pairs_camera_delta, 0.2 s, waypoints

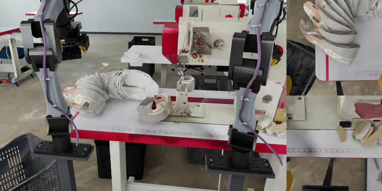R 389 -114 936, 6 66 75, 99 5 -12, 93. L -294 -192 1098, 9 62 78, 99 4 -15, 93. Camera 565, -1 -92 -38

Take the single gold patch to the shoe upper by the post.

R: position x=+2 y=+6 z=+5 rotation rx=+0.7 ry=-0.5 rz=-0.3 | L: position x=+9 y=+5 z=+0 rotation rx=+0.4 ry=+3.2 rz=+1.6
